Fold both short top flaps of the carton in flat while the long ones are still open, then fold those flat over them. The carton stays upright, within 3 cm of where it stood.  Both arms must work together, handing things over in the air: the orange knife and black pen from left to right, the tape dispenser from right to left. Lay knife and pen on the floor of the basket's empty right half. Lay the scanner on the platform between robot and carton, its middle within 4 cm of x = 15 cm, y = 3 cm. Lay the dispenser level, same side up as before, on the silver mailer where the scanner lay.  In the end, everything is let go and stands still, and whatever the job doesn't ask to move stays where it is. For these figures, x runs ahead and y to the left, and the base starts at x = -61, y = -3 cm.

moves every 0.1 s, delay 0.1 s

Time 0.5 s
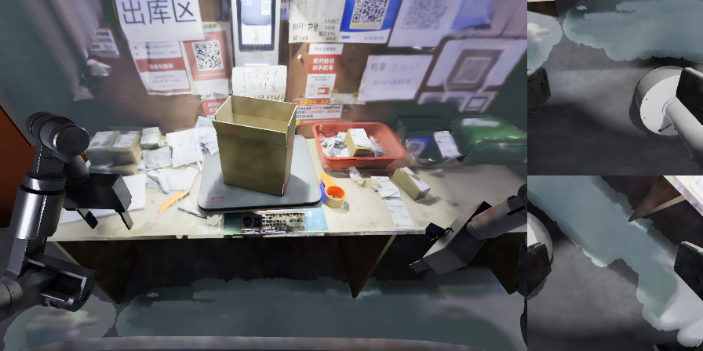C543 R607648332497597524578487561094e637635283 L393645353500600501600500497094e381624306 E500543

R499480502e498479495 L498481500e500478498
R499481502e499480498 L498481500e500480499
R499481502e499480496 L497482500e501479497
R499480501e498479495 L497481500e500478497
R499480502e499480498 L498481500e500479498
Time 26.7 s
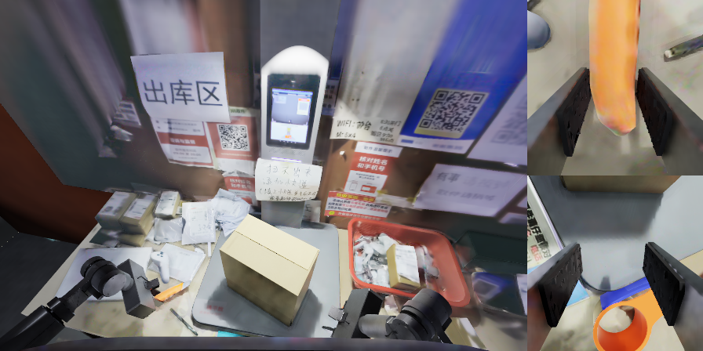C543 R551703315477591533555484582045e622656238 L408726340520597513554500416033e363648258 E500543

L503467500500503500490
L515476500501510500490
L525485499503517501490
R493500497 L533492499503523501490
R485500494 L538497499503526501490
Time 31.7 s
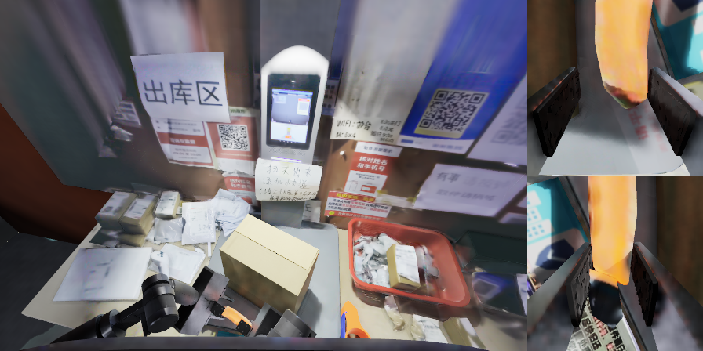C543 R497710308482590539555476580026e579656242 L470711327538591516453534419048e381652266 E500543

R555484466493503505490e551508479 L484489502495500503500
R560490470495505503490 L478492506493500504500
R562495472496507502490 L474496508491500505500
R563495475497508502490 L474497513491500506500
R564495476497508502490 L477497515491500506500
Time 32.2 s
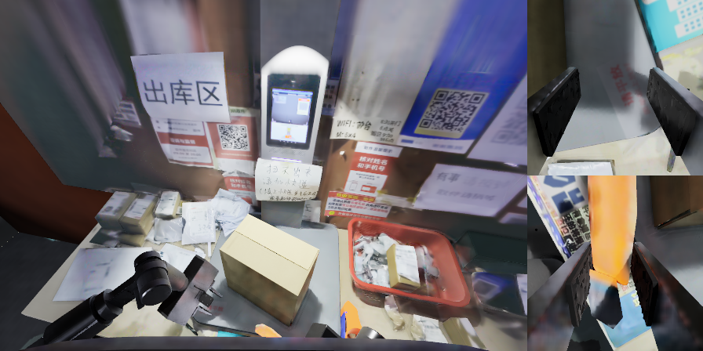C543 R527704293479592533563487576026e604657229 L459708330531595503450519416048e381649273 E500543

R564495488497507502490 L480497518492500505500
R563495499497507502490 L482498519493501504500
R562495514498508502490e544488491 L479500512495501503500
R561494524498508502490e540488498 L476502504496501502500
R561494529498508502490 L473504498497502502494
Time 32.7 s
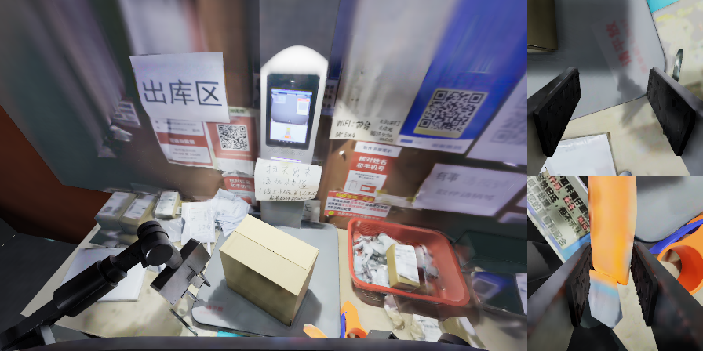C543 R560701294480593531574494566026e629652221 L449708337524597492448506415048e378644284 E500543

R561494530498508502490 L471505495498502501494
R562494529498509502490 L470505495499502501495
R562493530498509503490 L470505495499502501500
R563493528498513503490 L471505495498502501495
R563493525499517503490 L470505495498502501500
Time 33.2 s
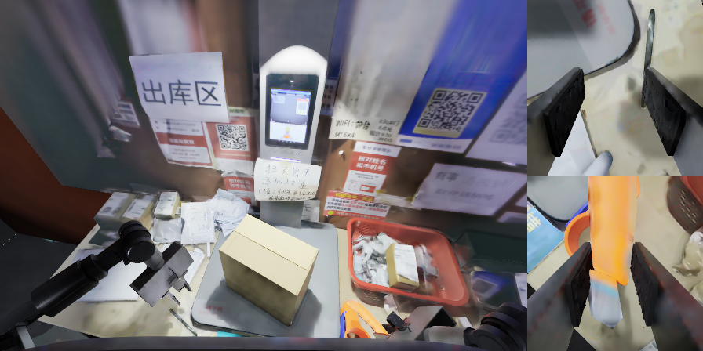C543 R592698309481593531585500553026e648644222 L433710335522597488444502417040e369641282 E500543

R563494522499521504490e515488489 L471505495498502501495
R565494520498525504490e510491490 L472505495499502501500
R564495518498527505490 L480508495
R564494519499527505490 L486512495499501501500
R560495521499524505490 L495515496
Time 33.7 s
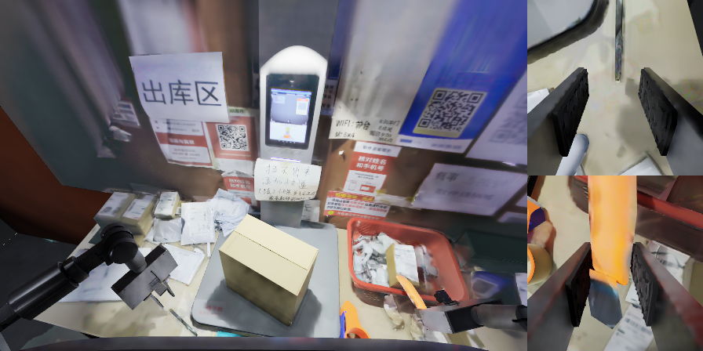C543 R625695320488593536599509509026e655639222 L421714332520597486442500419036e362640280 E500543

R556497524498522505490 L502517497
R541502532496515506490 L504517497
R528506539494508507490 L504516497
R519508545493503508490 L502512498
R515510548492501508490 L501508498
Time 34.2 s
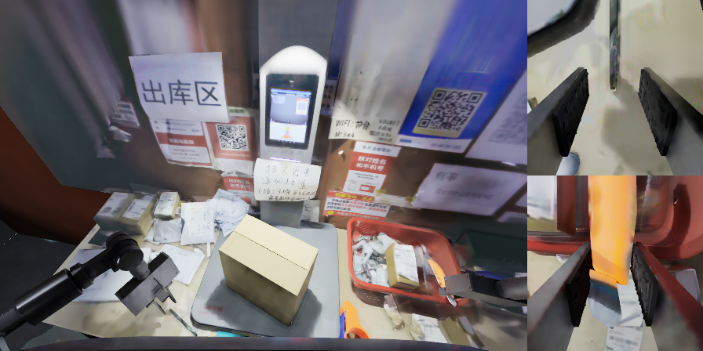C543 R645697337486594530597519484026e657638238 L422722331520597485442499419036e363641278 E500543

R513509548493501508490 L501503499
R512508546493501508490
R508505534495501506490
R505502523497500504490
R502501511
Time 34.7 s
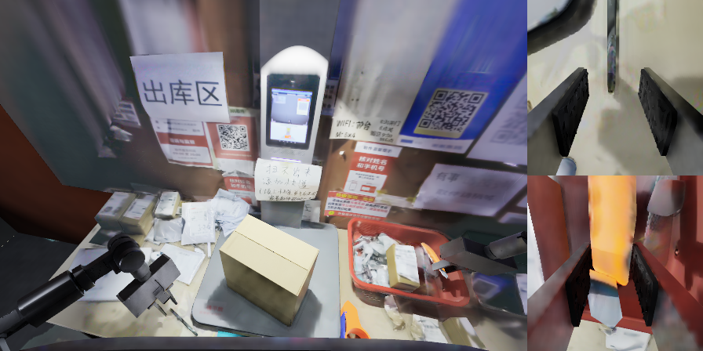C543 R651701355475595520594528481026e655636263 L422723331520597485442499419036e363642278 E500543

R500499503
hold
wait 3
R499509502 L501503500
R498517503 L502507500
R495528505 L504510499500501500500
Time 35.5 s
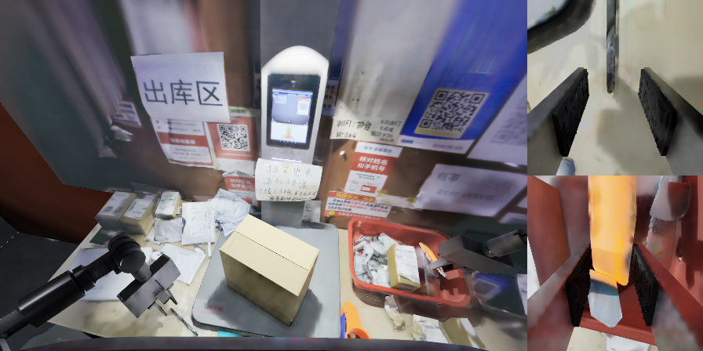C543 R650705356474595519594529480026e653636267 L423724331520597485442499419036e364642277 E500543

R494537507 L505513499
R493536507 L504512499
R494530507 L503511498500501499500
R494524506 L502510498
R494520505 L502509498
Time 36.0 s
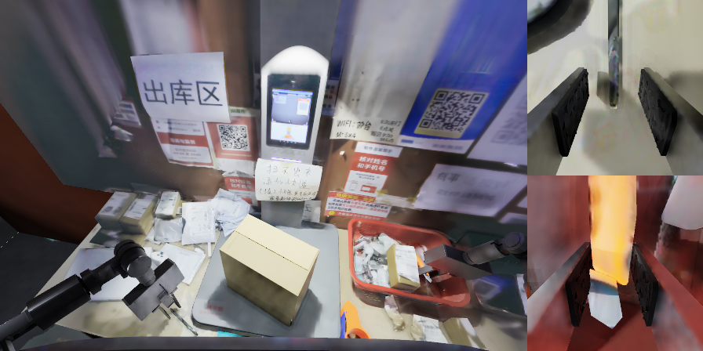C543 R648721359474595519594529480026e649638270 L424730330520597485441500419036e366643277 E500543

R495515504 L502507499
R496511503 L502506499
R498505502 L501503500
hold
hold
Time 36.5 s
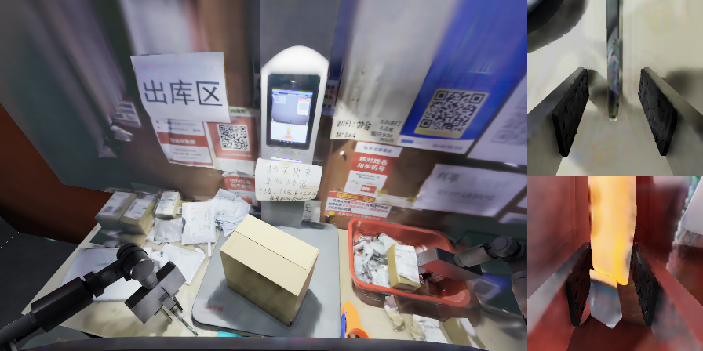C543 R646727361474595519593530480026e646639272 L425733330520597485441500420036e367644277 E500543

hold
R500500500501500500514 L500501500
R500500500501500500512 L500502500
R501500499500500500507
L500502500
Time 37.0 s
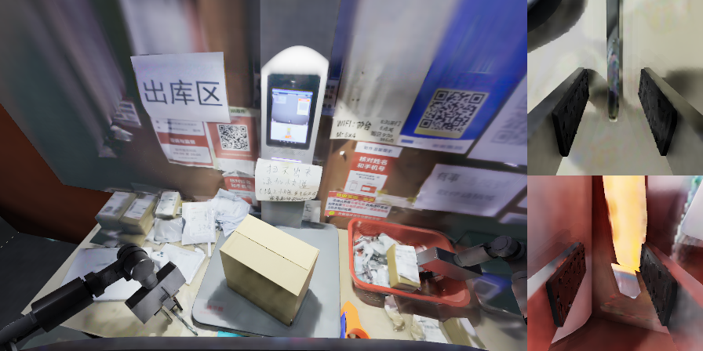C543 R646727361474595519594529481039e646639272 L425733330520597485441500420036e367644277 E500543

L500502500
L500502500
hold
L500502500
L500500500
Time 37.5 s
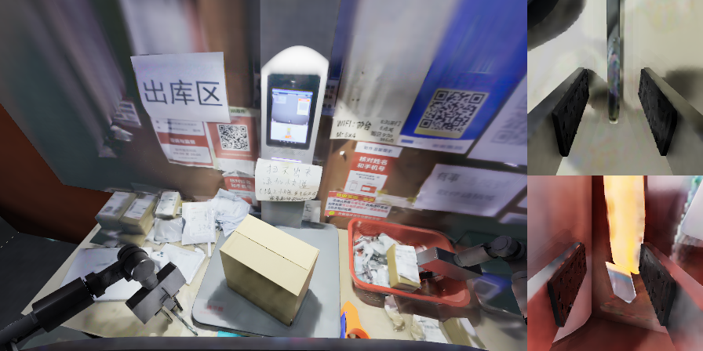C543 R646727361474595519594529481039e646639272 L425734330520597485441500420036e367644276 E500543

L500500500
L500500500
L500498500
hold
L499500499500500500464
L500500500500500500464
L500500500500500500483
L500500500500500500493
L499500500500500500493
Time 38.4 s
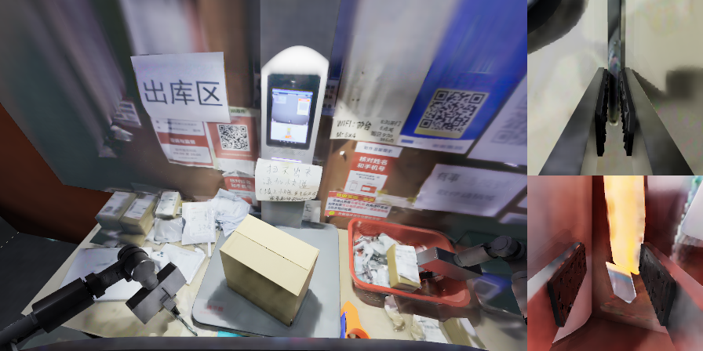C543 R646727361474595519594529481039e647639271 L425734329521597485440500420008e367644276 E500543

L500500500500500500493
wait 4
R501494499 L500495500
R503489497 L500489500
R507475492 L502478501
R509463487 L503471501
R508456477 L517472506502498498493
R505453468 L531475510504496497493
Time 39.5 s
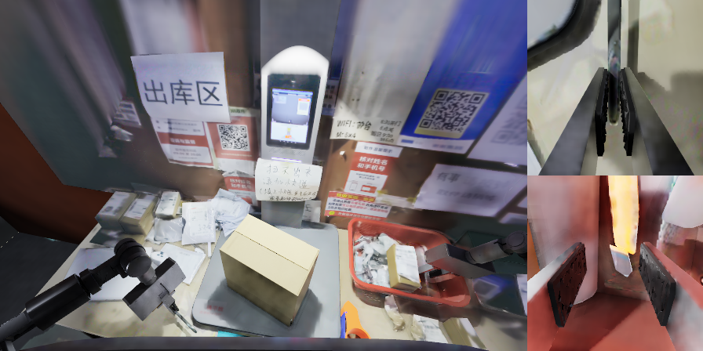C543 R648712356474595520594529481039e651638264 L428724330521597486441501419008e368644277 E500543

R494464456 L546479513507495496493
R484475448 L556483516508495496493
R472487444499497499500 L558488506509496495493
R465493445500495498500 L556491495510497494493
R455498456501487495500 L552496483511498493493
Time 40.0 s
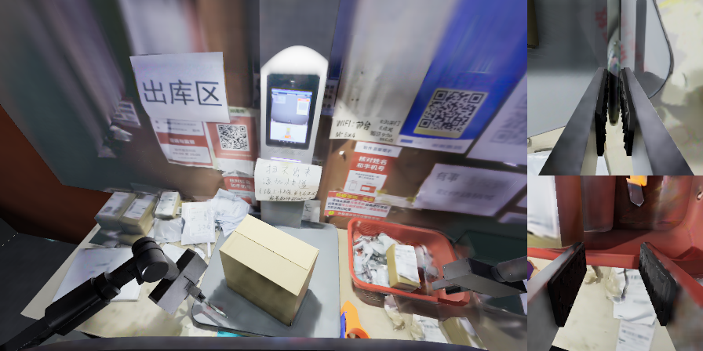C543 R639699331475595520595528484039e656640244 L455715334530595503449518416008e379649274 E500543

R447502465501480492500 L550500477511499493493
R442502473502476490500 L538502481508500495493
R439503477503473490500 L526502489506500496493
R438503479505472490500 L512501496503500498493
R438503480506472490500 L504500498
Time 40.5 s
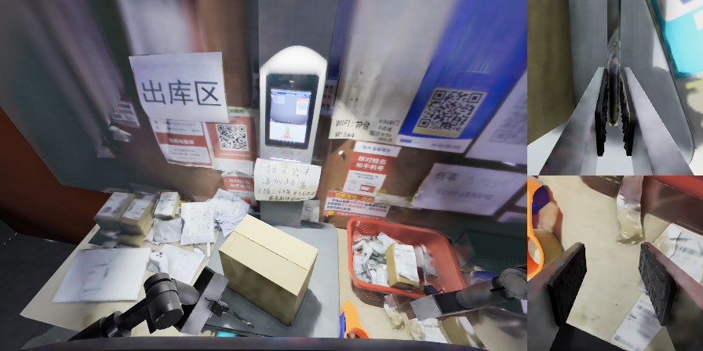C543 R608700316484598515595511529039e649645237 L472716327538591516452534419008e386655261 E500543

R436503481505475492500e471516508
R435503483505478493500
R433503486504483495500 Le506502494
R433502488504487496500 Le506502494
R432502489504489497500
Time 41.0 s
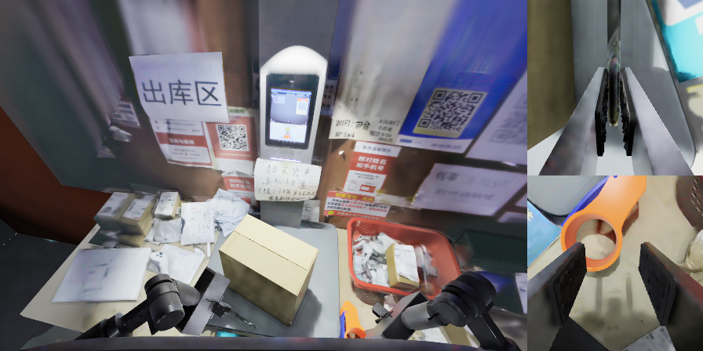C543 R575702308491598518579496562039e632652242 L472715327538591516452534419008e387655260 E500543

R431502489503490497500
R431502489503490497500
R431502489504490497500
R431502488504490497500
R431502489504489497500
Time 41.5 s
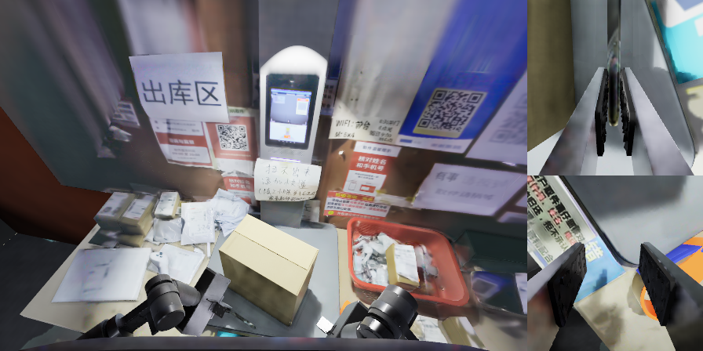C543 R539704302493597523565487575039e606657248 L472715327538591516452534419008e387655259 E500543

R431502492504489498500
R432502494504490498500e447496506
R437502506505492497500e448492511
R441501517505493497500
R450501525507496496500 Le504501496
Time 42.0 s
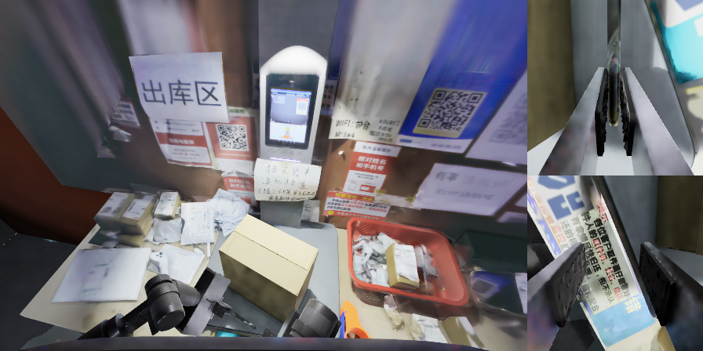C543 R507706303494596529551478583039e580655253 L472715327538591516452534419008e388655259 E500543

R456502527509498495500 Le504501496
R468501521508499496500
R479499514505500498500
R491500506
R497500502e496499496
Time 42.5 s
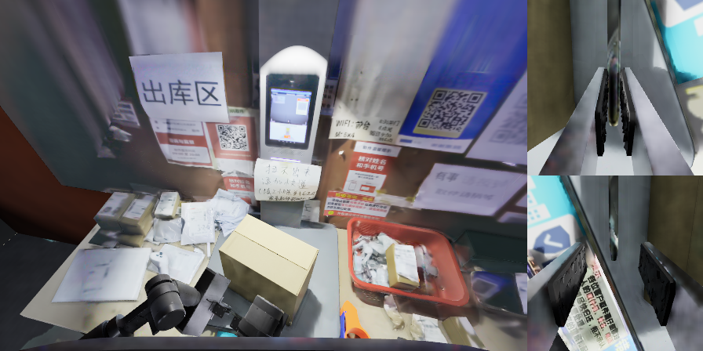C543 R493707312500592538548466581039e566650259 L472715327538591516452534419008e388655258 E500543

hold
hold
hold
hold
R499505502
R498512504501498500500
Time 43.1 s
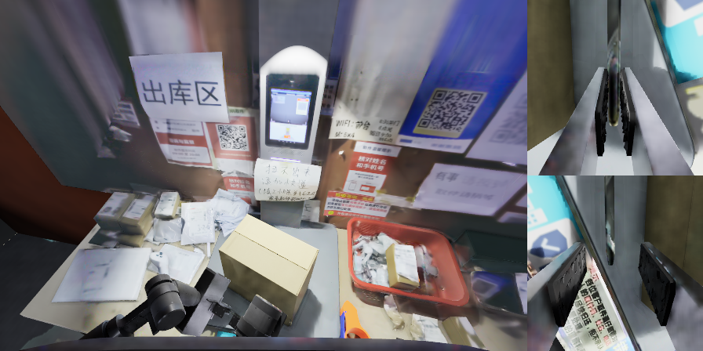C543 R492708313500592539548466581039e565650259 L472715327538591516452534419008e389656258 E500543

R498518507
R499522508
R500517507
R500511505e498500494
R500505503500499500462e498500493
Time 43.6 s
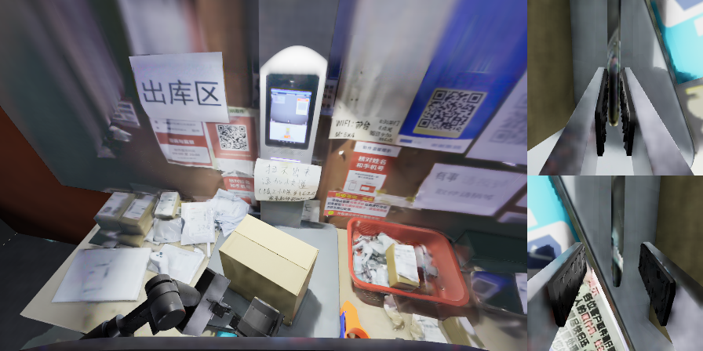C543 R492717316499592540547465581039e565650259 L472715327538591516452534419008e389656258 E500543

R500502500500499500462
R500500499500500500481
R500500500500500500493
R500500500500500500494
R500500500500500500494
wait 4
L500500500500500500523
L499500500500500500523
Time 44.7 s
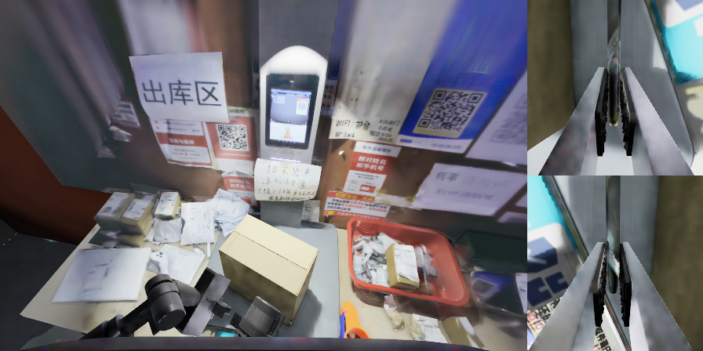C543 R492717317499592540546465582008e565650257 L472715327538591516452534419018e389656258 E500543

L500500500500500500512
hold
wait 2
R507496494498500501494 L498497499
R513492488496500502494 L497493499
R527485476493500503494 L494488498
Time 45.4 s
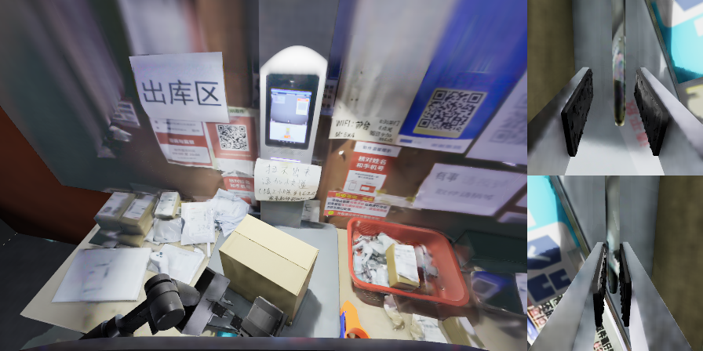C543 R494715314497593538547468582008e570652255 L472713327539591516452534419030e388655259 E500543

R537478466491500505494 L490484498499500501500
R548481465491502505494 L482486502495500503500
R553484467492504504494 L477489507492500504500
R559489474494507502494 L473493513491500505500
R563493481495509502494 L470496516490500507500
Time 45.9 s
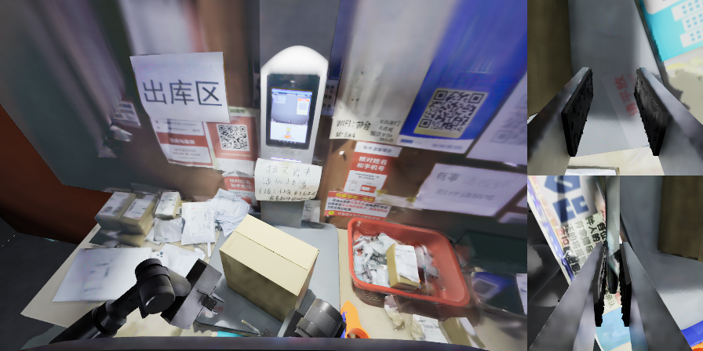C543 R517705297490596525553484583008e589657246 L462708329533594506450523416030e386652268 E500543

R566494487496509502494 L472496521490501507500
R567495490497510501494 L475495524491502506500
R566495499497510501494 L474496523496505505505
R565494507497510502494 L472496521500508504505
R564494516497510502494 L469497518502510503506
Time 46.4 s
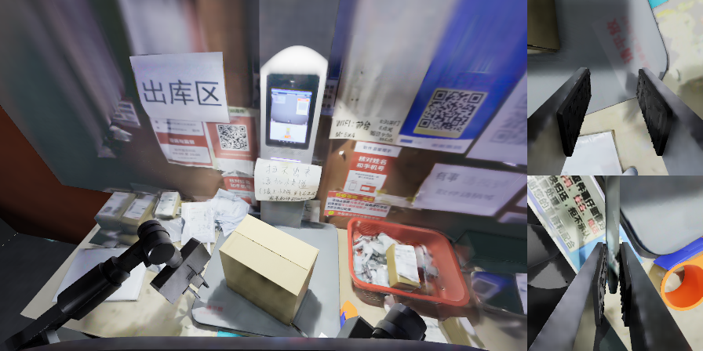C543 R551702295491597521568491573008e613657238 L448707339523597494442508419034e382645284 E500543

R563494522497510502494 L467498516503511503505
R563494525497510502494 L467499516504511503507
R563493525498510502494 L467498516504511503505
R563493523498511503494 L467498516504512503507
R563493522498512503494 L467498516504512502505
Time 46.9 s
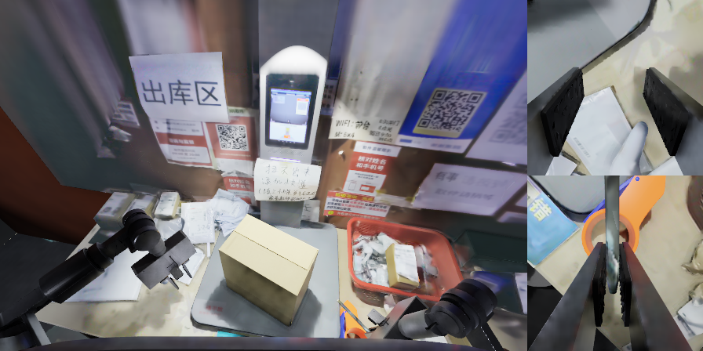C543 R583698307489598518581498559008e634652237 L431706348516599496426510434047e371638289 E500543

R564494517498517503494 L467498516504511502506
R565494512498521503494 L467498516504511502505
R566495508498523504494 L467498516504511502507
R566495507498525504494 L467498516505511502505
R567495506499525504494 L468499515505511501506
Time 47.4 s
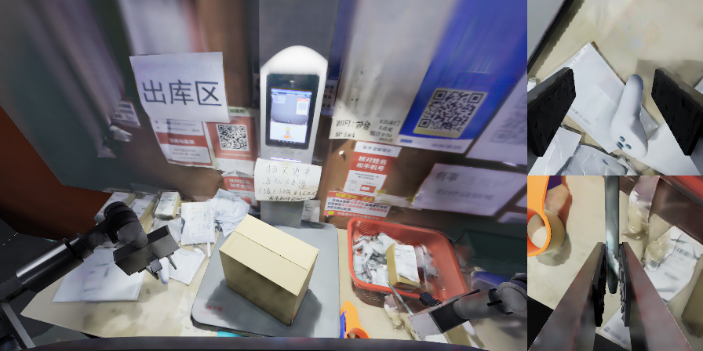C543 R617695313490598518597506524008e648645232 L414705356513599501413511453057e360632291 E500543

R566494506499525505494 L469500514504511501505
R562497509499522504494 L477505513502507501500
R556498514499519503494 L484510512502504501500
R541503525498511502494 L492516510
R528507535496503501494 L496519509
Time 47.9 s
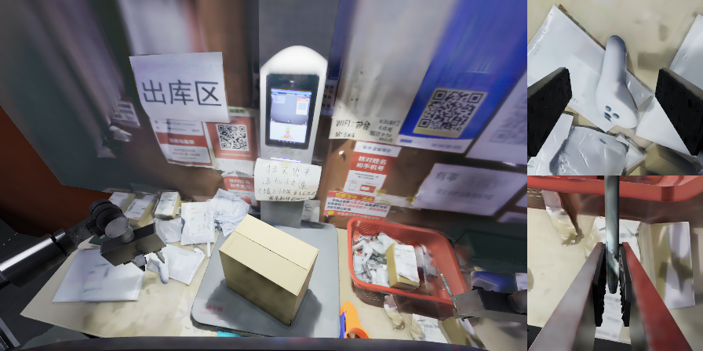C543 R647695319491598519599512488008e655640233 L403709362511599504408512464062e354628292 E500543

R519509544496498500494 L499519508
R515510547496496499494 L499518508
R513509546496495499494 L499513505
R512509545496495499494 L500508504
R509506534497497499494 L500504502
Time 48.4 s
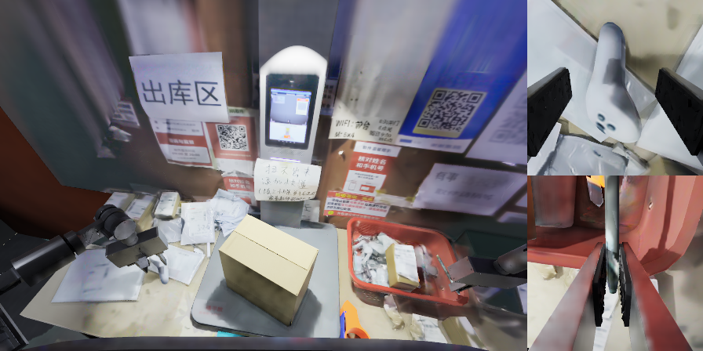C543 R655701342490599510599511494008e655638256 L403717365512599504408512463062e357629292 E500543

R506503523498498500494
R503501510
R501499504
R500500500
hold
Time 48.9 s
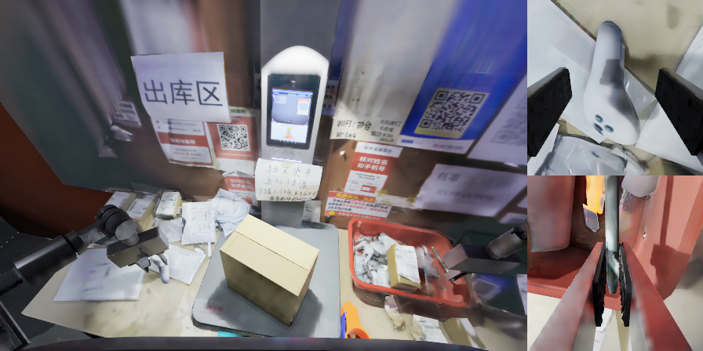C543 R657702347490599508599510496008e654636266 L403718365512599504408512463062e358629293 E500543

R498509501500500500504 L501503502500502500500
R497519502 L501507504500503500500
R494533502 L502511506499504500500
R493542502 L503515507499505500500
R492542502 L504514506500504500500
R493539502 L503513504
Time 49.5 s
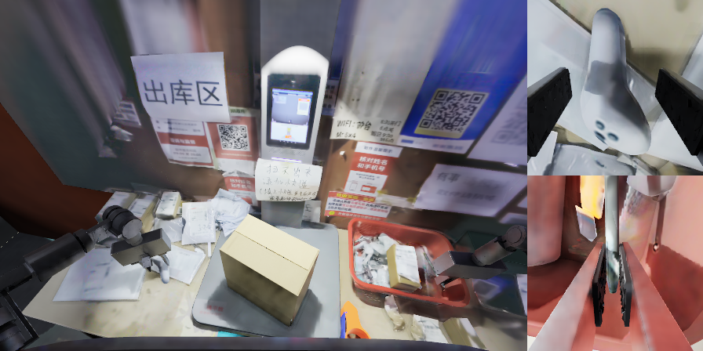C543 R655718349490599509599510496008e650639267 L403724368511599503405511471062e361629296 E500543

R495532502 L502512502
R496526502 L502511501
R497518502 L502509500
R498513502 L502507500
R499506502501500499515 L501503500500501500494
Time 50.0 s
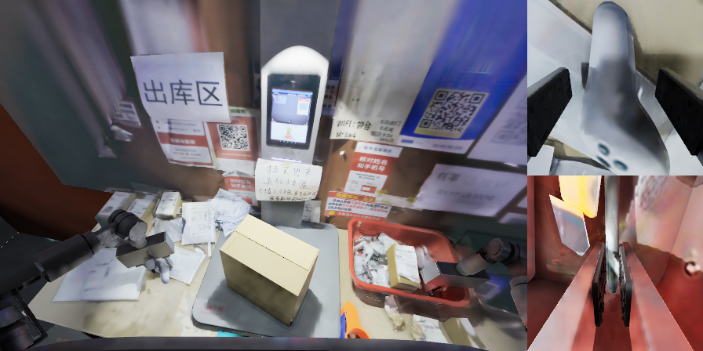C543 R653731349490599508599511496008e646641268 L404729369512599503405512471062e364630297 E500543

R499501500500500499515 L500501500500501500494
R500500500500500500506 L500500500500500500488
L500500500500500500488
L500500500500500500488
L500499500500500500488
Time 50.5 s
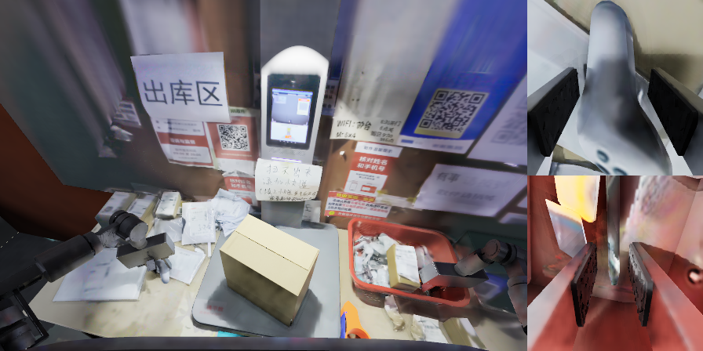C543 R653732350491599508599510496022e645641268 L404730369512599502405512472050e365630297 E500543

L500499500500500500494
L500500500500500500494
L500500500500500500494
L500500500500500500504
hold
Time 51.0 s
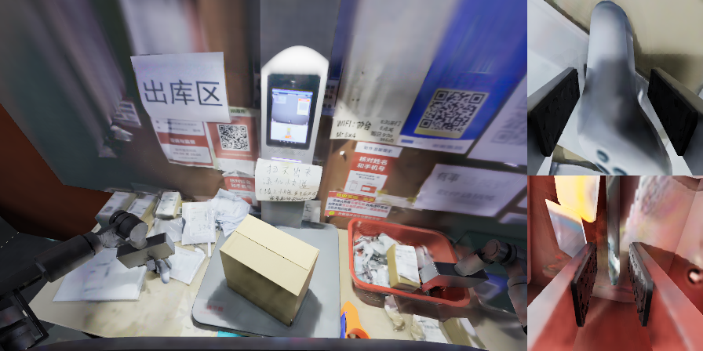C543 R653732350491599508599510496022e646641268 L404730369512599502405512472050e364630297 E500543

hold
R500494499 L500495500
R501488498 L501491499
R502475496 L501482498
R503464493 L501475497
R502453486 L509476491500497500500
R501448480 L517480486500495499500
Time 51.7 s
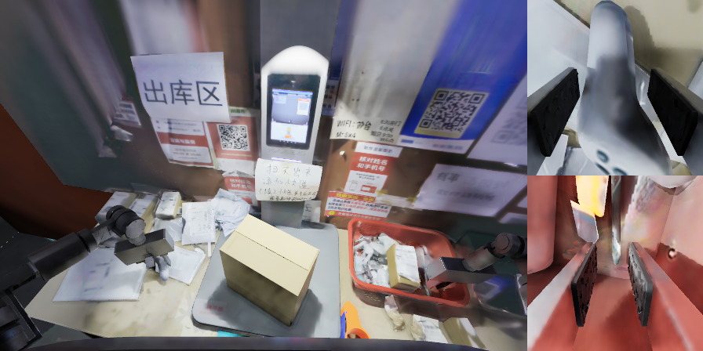C543 R653719348491599509599510496022e649640264 L406721368512599503405512471050e362630295 E500543

R495455471 L532488477501492499500
R488463463 L543494469501488499500
R478478452 L550498464500487499500
R472488446 L552498463500487499500
R463496451 L553498463501487498500
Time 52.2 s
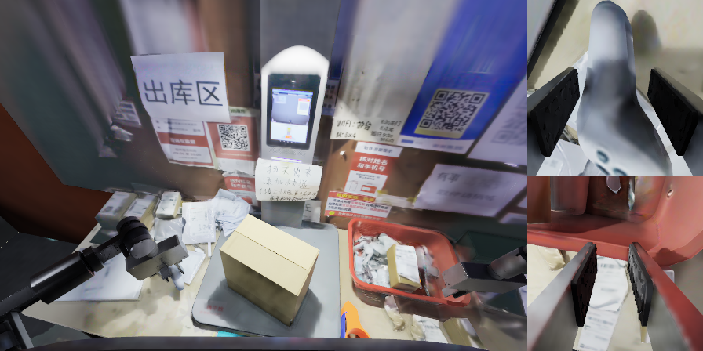C543 R645699327491599509599509496022e653641248 L428715352512599507414514450050e369639286 E500543

R456499459500498499500 L553499463501486498500
R447503471501497498506 L553499463501486499500
R441507479501497497506 L553498463501487499500
R437508483501497497507 L554498464501487498500
R437507483501497497505 L555498465501486498500
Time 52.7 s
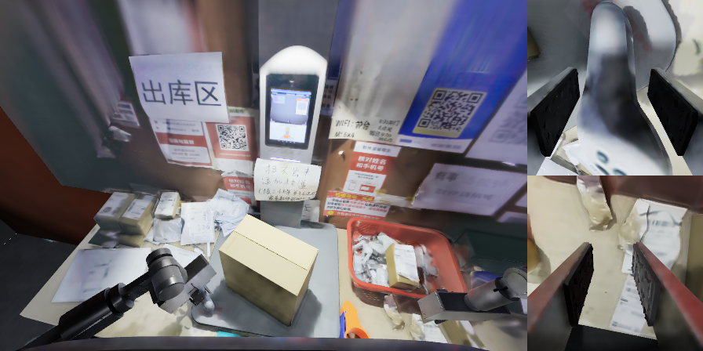C543 R617701313495599511600505500031e642647236 L455715333512599512431517430050e389651272 E500543

R437507484502497497506 L555498470502487498500
R437507485502497497500 L555498474503488498500e556511464
R445511487501497498500 L550500482506492495500e544509459
R454515490501497498500 L546502488510495492500
R472523496 L538504494512498492500
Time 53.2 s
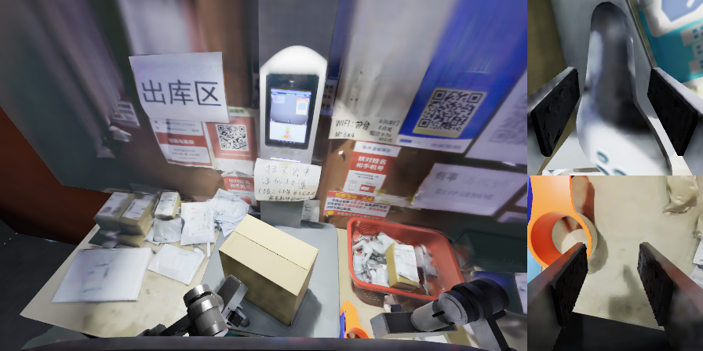C543 R590705306499599513600500504037e627654234 L480714322516596522446527420050e409657256 E500543

R486530501 L535505496513500492500
R497525502 L525504498510500493500e509502465
R499516501 L516503498506500496500e512501468
R500507501 L507501498502500498500
R499502500 L502500498
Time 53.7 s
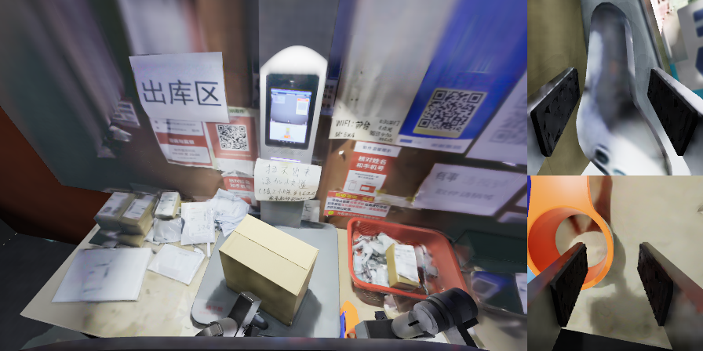C543 R585717306500599513600500505037e622655231 L493716320526589537451545425050e413658241 E500543

hold
hold
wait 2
R501506500 L501503501500500500490
R501513501500499500500 L502506503
R501519501 L503509504
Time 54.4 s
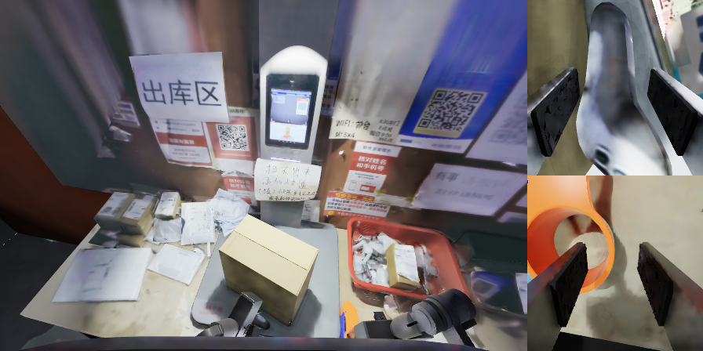C543 R584719306499599513600500505037e622655230 L493718320526589537451545426050e414658240 E500543

R501521502501499500500 L503512505e509499494
R500517502 L503510505e510499492
R500512501 L503507503
R500505500500499500463 L501503501501500500514
R500501500500499500463 L500501500501500500511
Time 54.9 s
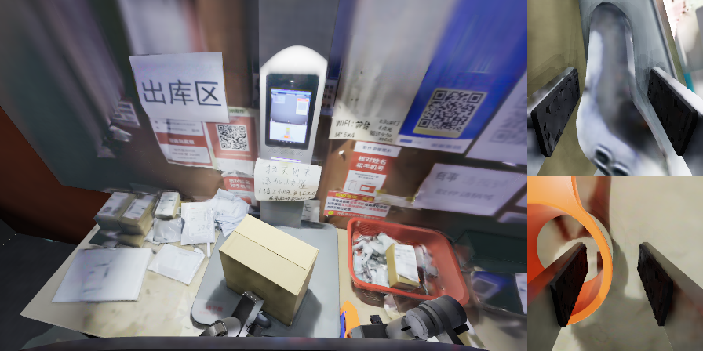C543 R585727307499599514600500507019e622655229 L494722323526589538451546426056e416658240 E500543

R500500500500500500482
R500500500500500500493
R500500500500500500493
R500500500500500500493
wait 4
R500495500 L499498499
R501490500 L499496498
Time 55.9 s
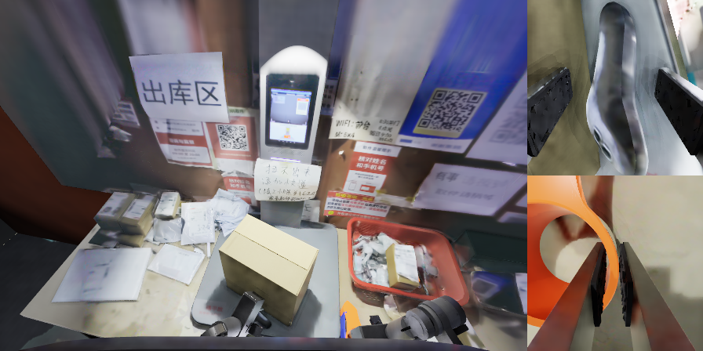C543 R585726307499599514600500507009e623655229 L495721323527588538451547426061e416658239 E500543

R502481499 L498491496
R502473499500499500493 L496487495
R500475499500491500493 L496485493498499500500
R498480498500484500493 L495484492496498500500
R497485497500478500493 L495481491492496499508
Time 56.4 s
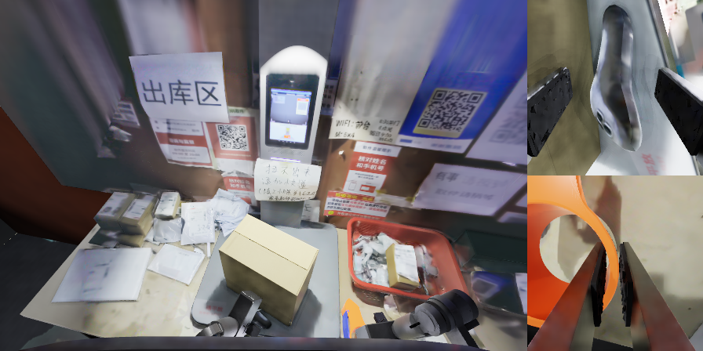C543 R585716306498599513598500519009e626654232 L492715320525589537452545424061e418658238 E500543

R495489497500473500493 L496479489488495499508
R494491497500472500493 L503479485487494498506
R494491498500472500493 L509480482487494498500
R493491498500471499493 L517482479487495498500
R492491498500471499493 L523483477488495497500e518495513
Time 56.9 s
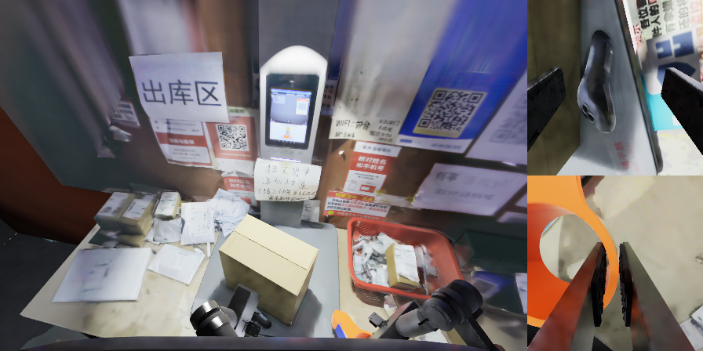C543 R581711304491599510575500566009e634652239 L494705311525595518461526412071e428655240 E500543

R485491497500473500493 L527483477489495497500e514495514
R478492496500474500493 L525484478490495497500
R461494493500475500493 L527483478489495496500
R448495490500477500493 L527484477489495496500e516493511
R441495489500479501493 L527484479490495497500e509495516
